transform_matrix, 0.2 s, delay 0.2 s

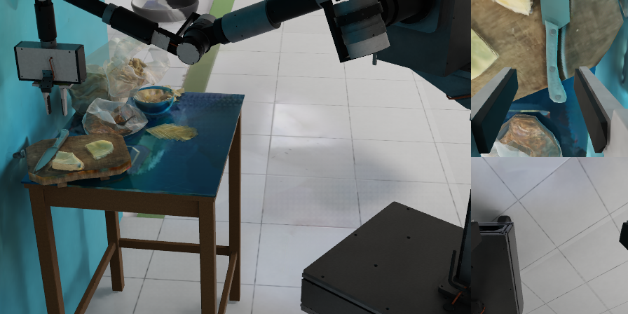R 454 -411 32, -2 0 -100, -1 -100 0, 82. L 690 708 155, 1 0 -100, 85 53 0, 33. Base. Head 31 43. Camera -710 1653 895, 58 -66 -47, -75 -66 0
right matrix: 1.000 -0.010 -0.020 0.454 -0.010 -1.000 -0.003 -0.411 -0.020 0.004 -1.000 0.032; gripper: 0.082
left matrix: -0.532 0.847 0.006 0.690 0.847 0.532 -0.003 0.708 -0.006 0.003 -1.000 0.155; gripper: 0.033
base: 0.000 0.000 0.000
head: 0.550 0.750

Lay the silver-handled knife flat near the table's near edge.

right matrix: 1.000 -0.010 -0.020 0.453 -0.010 -1.000 -0.003 -0.411 -0.020 0.003 -1.000 0.032
left matrix: -0.529 0.849 0.009 0.695 0.849 0.529 -0.001 0.710 -0.005 0.007 -1.000 0.111; gripper: 0.032
